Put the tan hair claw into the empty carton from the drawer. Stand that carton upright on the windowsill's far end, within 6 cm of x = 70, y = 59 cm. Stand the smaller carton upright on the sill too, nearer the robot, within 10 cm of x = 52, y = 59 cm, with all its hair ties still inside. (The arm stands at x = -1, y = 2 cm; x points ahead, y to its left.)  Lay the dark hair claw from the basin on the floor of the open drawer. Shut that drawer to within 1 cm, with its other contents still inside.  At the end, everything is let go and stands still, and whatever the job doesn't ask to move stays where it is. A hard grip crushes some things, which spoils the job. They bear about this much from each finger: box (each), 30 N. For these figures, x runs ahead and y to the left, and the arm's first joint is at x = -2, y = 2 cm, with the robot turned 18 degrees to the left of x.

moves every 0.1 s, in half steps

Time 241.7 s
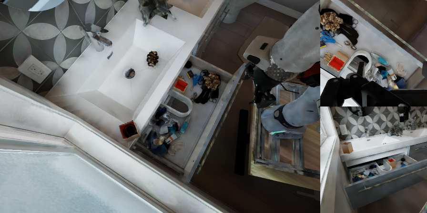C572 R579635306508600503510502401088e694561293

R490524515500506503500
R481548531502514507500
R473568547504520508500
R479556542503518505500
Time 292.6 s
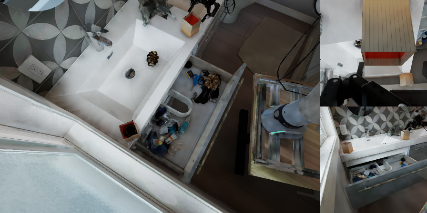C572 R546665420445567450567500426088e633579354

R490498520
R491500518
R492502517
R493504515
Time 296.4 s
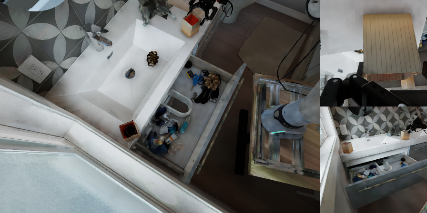C572 R546672421446567449567497426088e631583356

R491512511
R493510509
R492508507
R493502505
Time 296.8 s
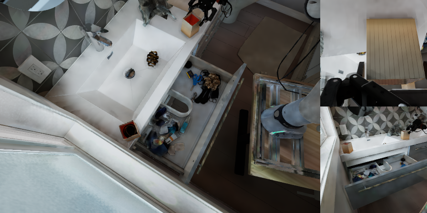C572 R545674422446568450567499426088e631584357

R495498503
R495494503
R495494503
R496494502
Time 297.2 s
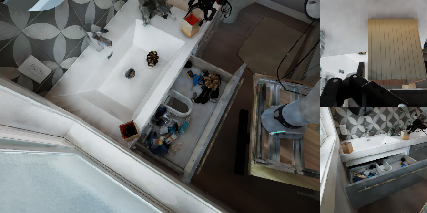C572 R545673422445567450567500426088e631584357

R496496502
hold
hold
hold
hold
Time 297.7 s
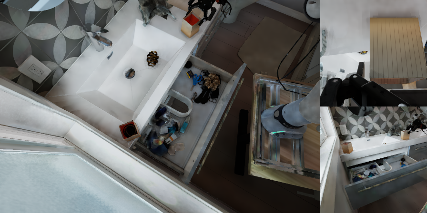C572 R545673423445567450567500426088e631584357

R501500498498502499485
R501500498498502499485
R501498498498502499487
hold
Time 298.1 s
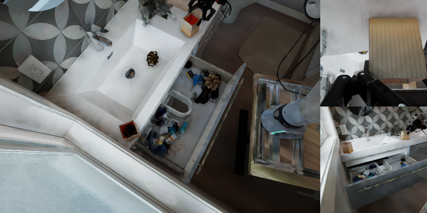C572 R544673423445567450567500426073e631584357

hold
hold
hold
hold
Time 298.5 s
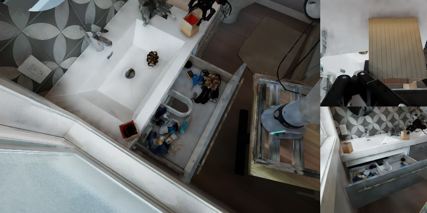C572 R544673423445567450566499425073e631584357

hold
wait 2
R496470492
R493440487
R491410480
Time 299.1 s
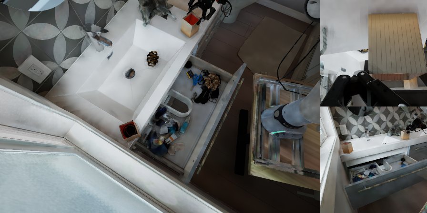C572 R544670423444567450566499425073e631583356

R490392474
R495416478
R500448484
R504480488
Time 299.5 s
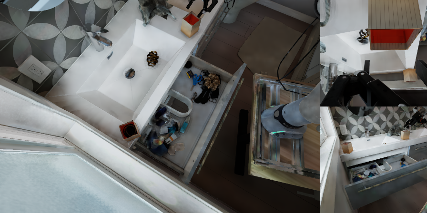C572 R542658421444567451566500425073e632579352

R506500489
R506506489
R506504489
R506502492
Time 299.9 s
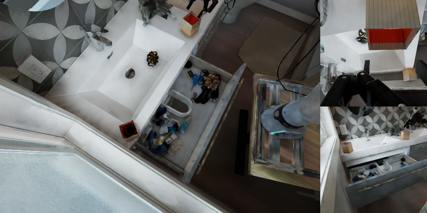C572 R542658420444567451566499425073e632578352

R504500495
R504498498
R504498498
R503498500
R503498500
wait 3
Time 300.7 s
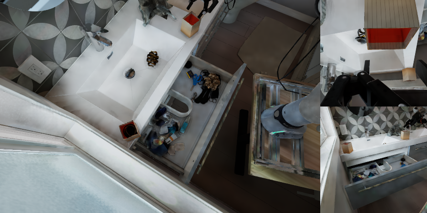C572 R542658420444567450566499425073e632578352

hold
hold
hold
R505512507500498500515
R507522511500498500515
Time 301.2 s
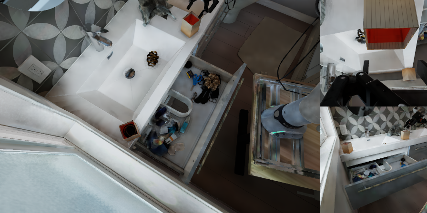C572 R543658420445567450566499425080e632578352

R507528513502496501513
R504526514
R500528516
R499528517
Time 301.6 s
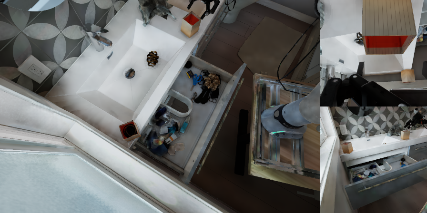C572 R544660420445567450567499425088e632579353

R500528520
R500528523
R499528524502496501500
R499526524
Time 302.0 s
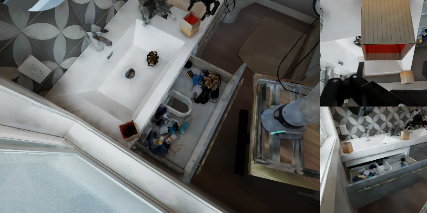C572 R545663420445567449567499426088e632579353

R494520523
R493514522
R492510519
R492510519
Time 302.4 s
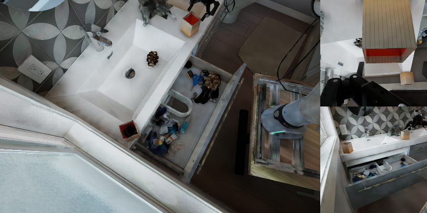C572 R545664421445567449567499426088e632580354

R494510518
R493510515
R494506511
R495502506
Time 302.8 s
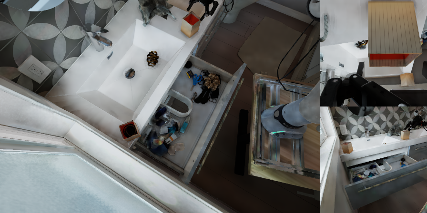C572 R544665423446567449568500427088e631582356

R498498503
R500496500
R500496497
R501496496
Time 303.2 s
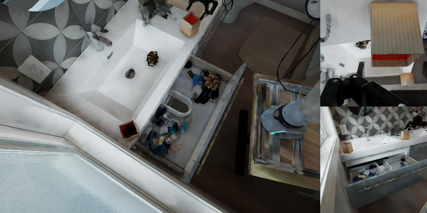C572 R544665424446567449568500427088e631583357

R501498496
R501498496
R501498496
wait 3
R502510497
R502520497
R502528497
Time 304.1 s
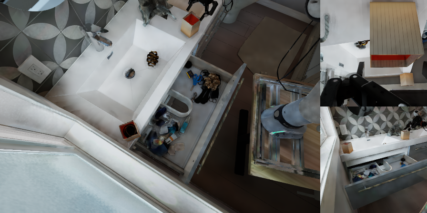C572 R544666423446566449568499427088e631583357

R502532501
R499532504
R497532508
R497532508
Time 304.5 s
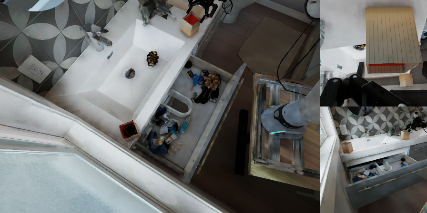C572 R545669422446566448568498427088e631584357

R495532509
R495530509503500500500
R495524509
R495518509
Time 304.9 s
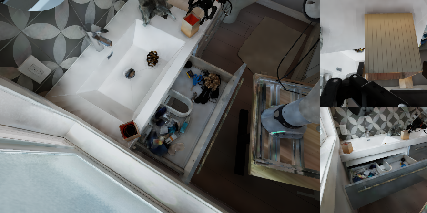C572 R545671422447566447569497427088e631585358

R494514511
R493512512
R491512511
R491512511
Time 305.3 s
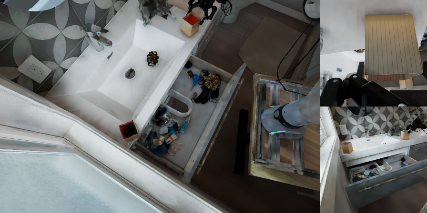C572 R545672422447566448569498427088e631585358

R493510509
R494508508
R495504506
R495500503
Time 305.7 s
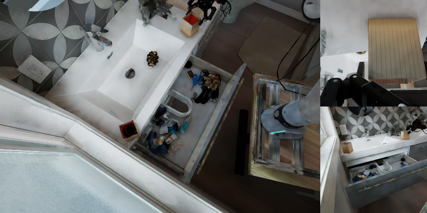C572 R545673423446567448568499427088e630586358

hold
hold
hold
hold
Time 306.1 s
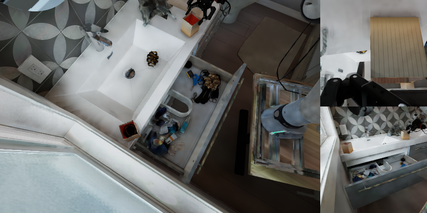C572 R544673423446567449569499427088e630586358

hold
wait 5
R503500500500500500484
R503500500500500500484
R501500498500500500486
